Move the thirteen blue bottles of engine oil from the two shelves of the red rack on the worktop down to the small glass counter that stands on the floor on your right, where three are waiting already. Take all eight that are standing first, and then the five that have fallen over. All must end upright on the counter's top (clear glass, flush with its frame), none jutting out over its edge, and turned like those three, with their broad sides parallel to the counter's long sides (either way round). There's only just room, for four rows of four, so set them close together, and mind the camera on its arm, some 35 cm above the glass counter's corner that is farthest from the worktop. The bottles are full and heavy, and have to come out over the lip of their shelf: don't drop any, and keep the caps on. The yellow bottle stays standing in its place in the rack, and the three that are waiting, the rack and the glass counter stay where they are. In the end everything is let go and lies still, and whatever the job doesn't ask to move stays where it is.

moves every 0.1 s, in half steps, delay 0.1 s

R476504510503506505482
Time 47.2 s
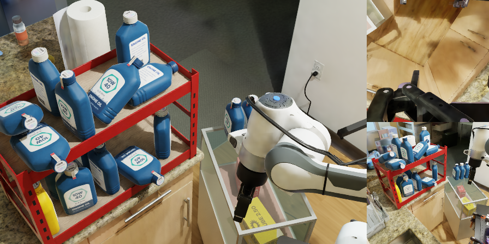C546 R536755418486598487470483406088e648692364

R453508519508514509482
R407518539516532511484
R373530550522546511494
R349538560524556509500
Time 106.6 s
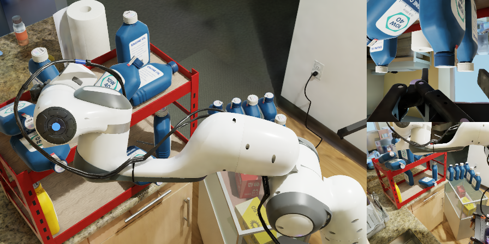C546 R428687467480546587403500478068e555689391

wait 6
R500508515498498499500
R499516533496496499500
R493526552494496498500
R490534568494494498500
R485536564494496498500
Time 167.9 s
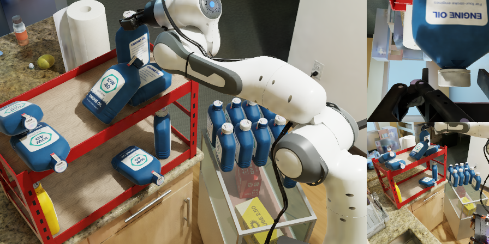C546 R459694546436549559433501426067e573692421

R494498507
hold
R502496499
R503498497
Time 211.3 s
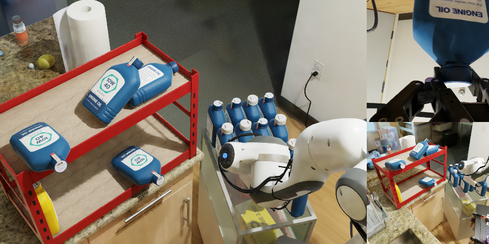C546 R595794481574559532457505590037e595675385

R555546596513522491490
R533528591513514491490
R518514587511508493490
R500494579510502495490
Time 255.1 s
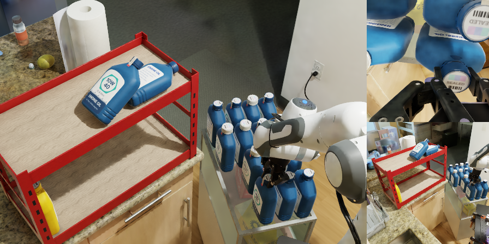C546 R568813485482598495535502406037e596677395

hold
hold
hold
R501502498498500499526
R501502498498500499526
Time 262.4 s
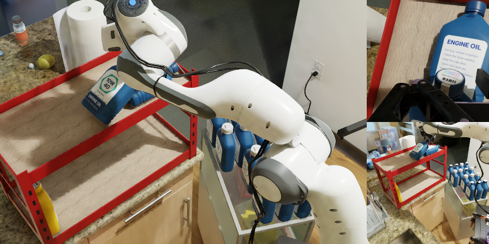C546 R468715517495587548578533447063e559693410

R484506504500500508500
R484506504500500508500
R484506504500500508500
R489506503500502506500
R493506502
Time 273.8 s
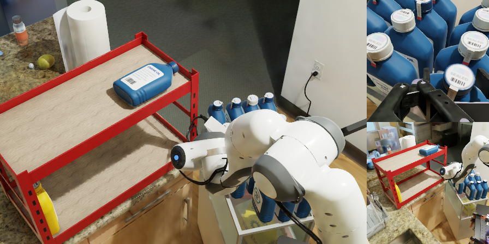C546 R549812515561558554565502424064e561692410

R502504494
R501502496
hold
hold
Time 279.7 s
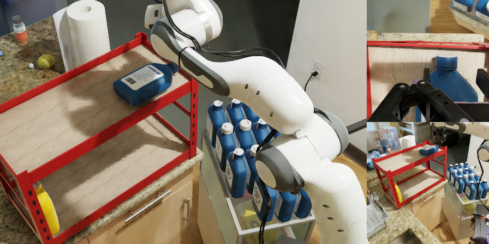C546 R492723533493594533563530429064e564694417

R499498504
R498498506
R499516510498502499500
R499536516
R497558524496504499500
R495574532494504498500
R492574533496504499500
R492568533
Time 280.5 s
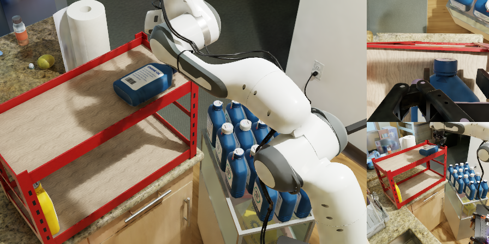C546 R492729534494595531563527428064e564695418

R492552527
R494536521
R495520515
R497510512
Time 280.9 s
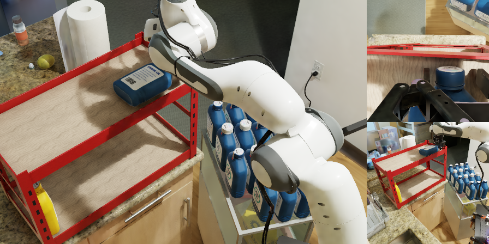C546 R491737537495595530563527427064e562696419

R497506512
R497504510
R497504510
R497504510
R497504510
R496504507
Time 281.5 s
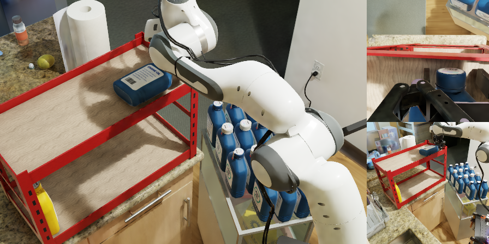C546 R492738537494595530563527427064e562696419

R494502507
R494500505
R495498503
R497496503
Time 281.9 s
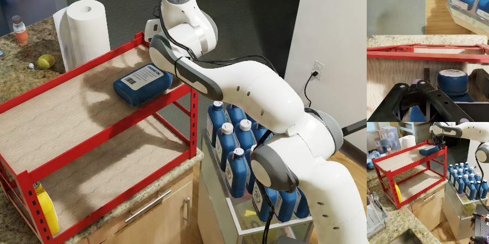C546 R491739538494595530562527427064e562697420

R498496501
hold
hold
hold
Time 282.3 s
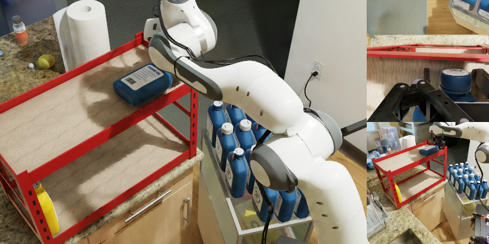C546 R491738538494595531562528427064e562697420

R503502497
R503502497
R503500497
R503500497
R503500497
R503500497498500499460
R503500497498500499460
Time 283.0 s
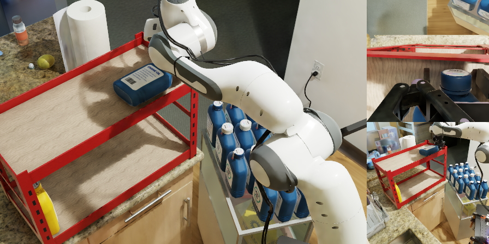C546 R491738538494595531562528427063e562697420

R501500498498500499460
R501500498500500500460
R498500499500500500460
R498500499500500500462
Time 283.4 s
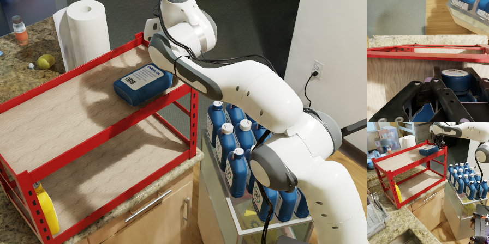C546 R491738538494595530562527426038e562697420

R498500499500500500462
R498500499500500500462
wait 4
R502484494502500499490
R503466488507502498490
R506446481511502499490
R507428475513502498490
R512412468515502498490
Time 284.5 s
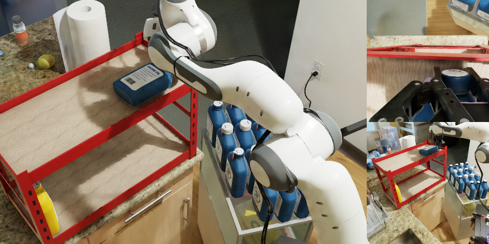C546 R491737538495595531562528427038e562697420

R517406465515504498490
R522404463515504498490
R525408464515504498490
R530406463517504499490
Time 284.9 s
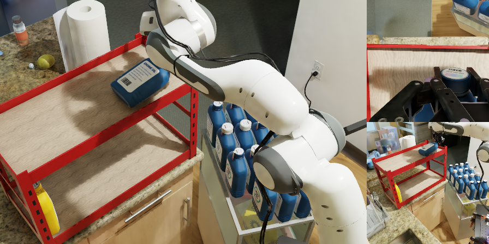C546 R490726534495593537562532428038e563694416

R534404462517504499490
R538390455515504500490
R541378445514502502490
R542368442513502504490
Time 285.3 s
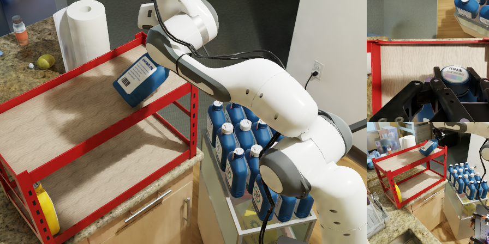C546 R490714529495591542561536430038e566690411

R541362439513502506490
R541362439515502506490
R536358442514502508490
R544364436515502506490
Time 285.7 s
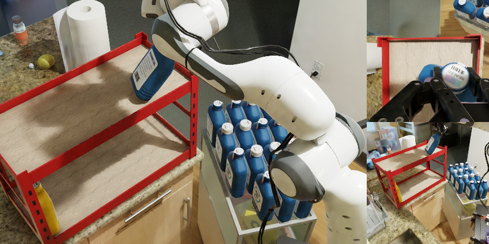C546 R493698520493589545561539431038e570685406

R550368429513502506490
R579400411510502503490
R606432396504502499490
R629480388500504494490
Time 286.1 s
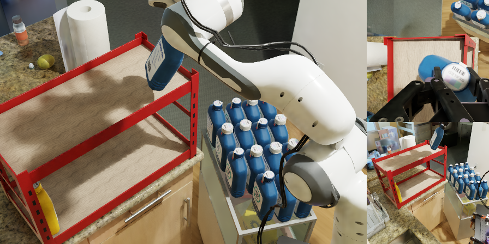C546 R499684510493588547560541432038e576681400

R643522384495504490490
R632570391491504487490
R617604399492504483490
R594634415493506481490
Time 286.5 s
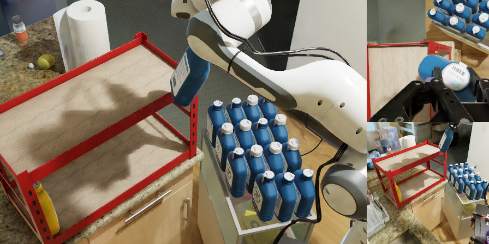C546 R516687495500591541560533427038e590676389

R575652428494506479490
R558660444494506479490
R546660457497504480490
R539658468499504481490
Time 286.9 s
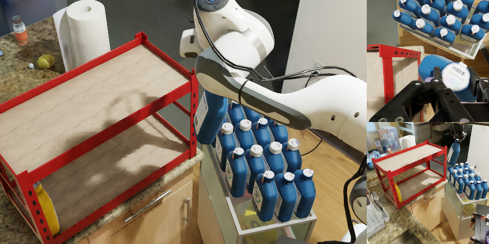C546 R526711485515594531560516421038e599675382

R537654473501502482490
R538652476501502484490
R540648478501502484490
R541648483503504484490
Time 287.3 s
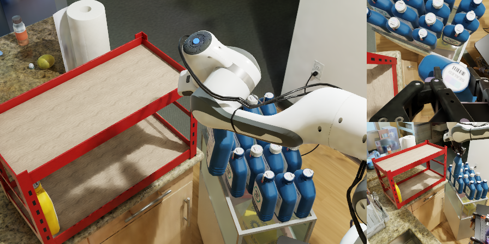C546 R531737479528593524558504418038e600675381

R541650489505504483490
R541652495507502483490
R543652502509502484490
R550652508512502487490
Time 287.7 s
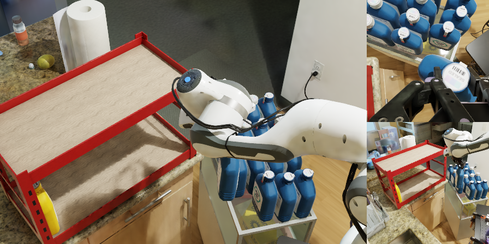C546 R536762476538590520554496416038e597675383

R554650514514502487490
R557642519515502490490
R556634521517500491490
R548612521517500492490
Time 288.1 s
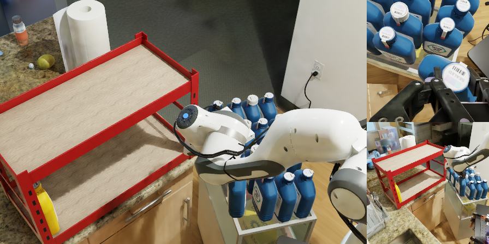C546 R543787476547586522550495414038e590676388

R542594519514498494490
R531564515511498497490
R523542513511496499490
R515514513508494500490
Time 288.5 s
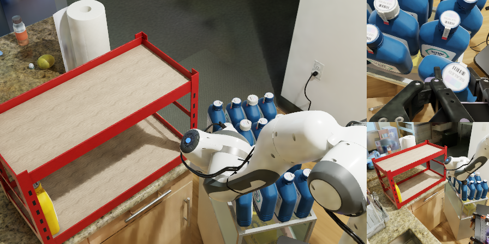C546 R549804478551582524548496412038e583678394

R509496511508494502490
R508486509508494502490
R508480509508494502490
R508480509506494502490
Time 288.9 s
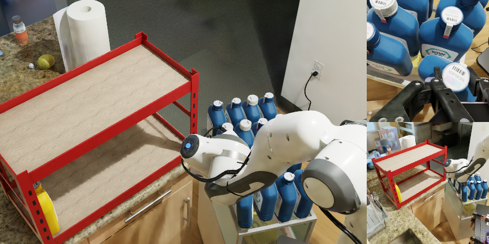C546 R549807478552582525548497412038e581678395

R508482507505494504490
R507482504505494504490
R507484498503496503490
R506486493
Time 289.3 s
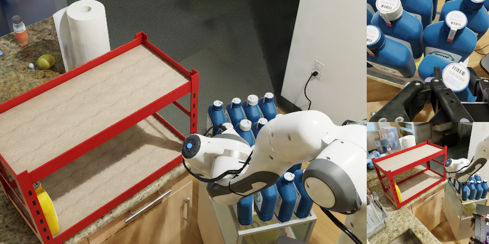C546 R550806480551581528549499413038e582678395

R502492492
R500498494
hold
R498504501
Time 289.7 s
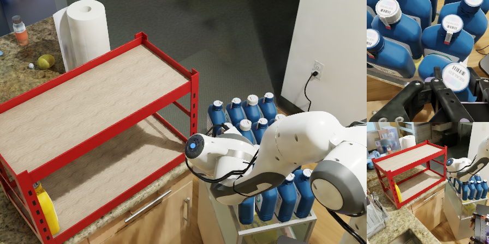C546 R551805479550582529550500413038e585677393

R497504503
R497502503
R499502504
R499502504
R499502504
R497502503
R497502503
R500506506499494502490
R505510510497486503490
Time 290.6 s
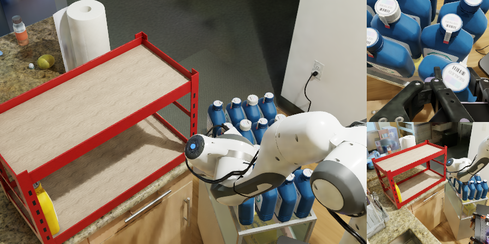C546 R551805479550582529550500413038e585677393

R511516512496476507490
R520522510493468508490
R525522507491466508490
R528516504491468510490
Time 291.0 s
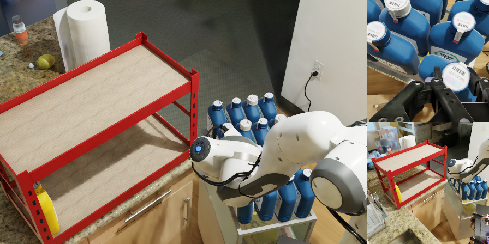C546 R551808482544583533559501419038e586677393

R523504499493476508490
R518500495494482507490
R512500493496486505490
R510504495496488505490
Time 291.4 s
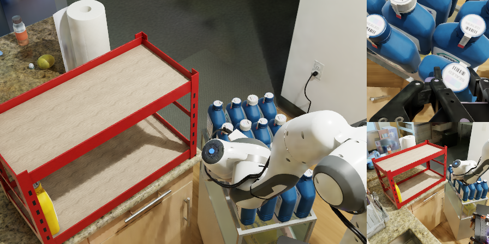C546 R553811483539585535567501425038e587677394

R510502495497490503490
R510504495497494503490
R509508497
R507506496
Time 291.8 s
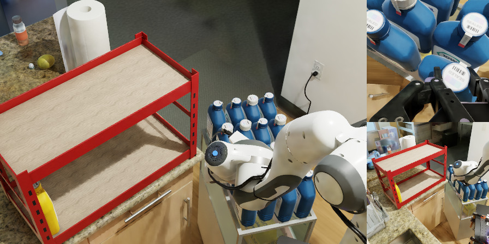C546 R554812483537586536569501427038e588677394

R507504496
R506504495
R506504495
R506504495
R506504495
R506504495
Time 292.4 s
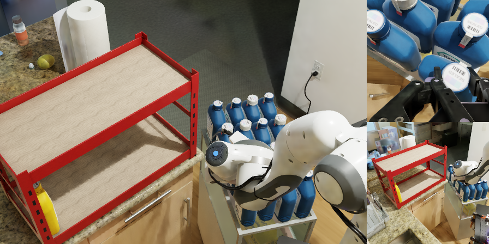C546 R554812483536586536569501428038e588677394

R506504493
R504504493
R502504492
R500504492
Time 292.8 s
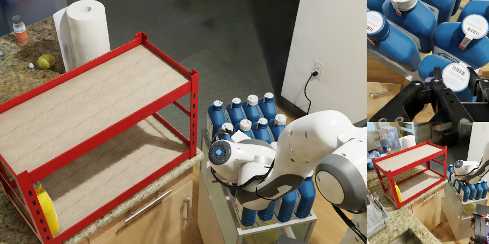C546 R554812483535586536570502428038e589677394

R500504492
R500504492
R502504492
R502504494
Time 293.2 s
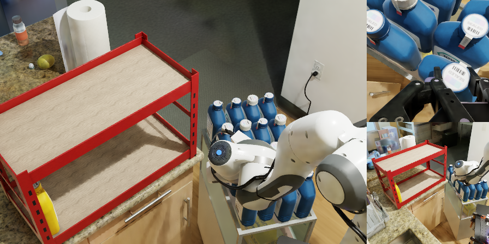C546 R554812483535586536570502429038e589677393

R502504494
R502504494
R504504495
R504504495498500499526
R503504497500500500526
R503504497500500500526
R499500502500502500519
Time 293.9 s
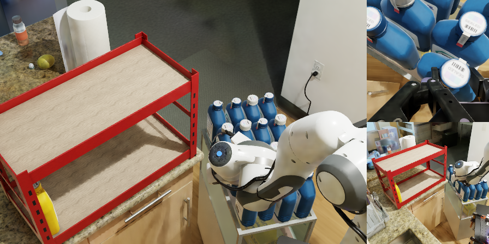C546 R555813482535587536570501429049e589677393

R495494509502502501509
R494492513
R494492513
R495494511
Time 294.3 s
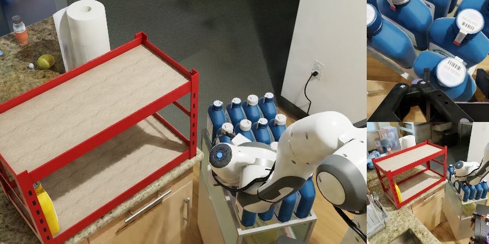C546 R555813481535587536570500429063e589677393

R498496508
hold
hold
hold
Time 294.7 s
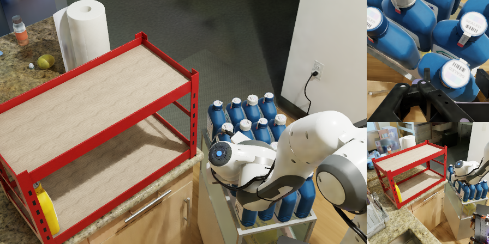C546 R554813482535586536570501429063e589677393

R502480499
R502458499
R501422498
R497392495
R496372493
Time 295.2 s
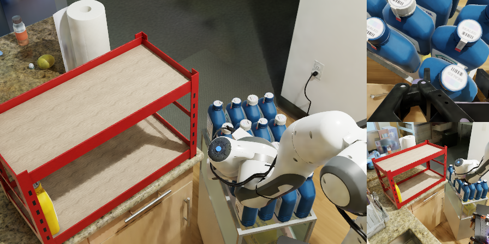C546 R555807483536586536568502427063e592676391

R497364491498494499500
R498386487498494499500
R500414487498494499500
R500452487496494499500
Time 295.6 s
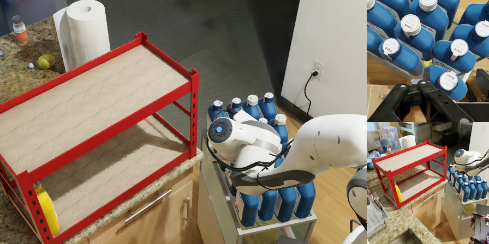C546 R555789484536586536568502427063e601675383

R499478489496494499500
R497494491496494499500
R496500493496494499500
R496502493496494499500
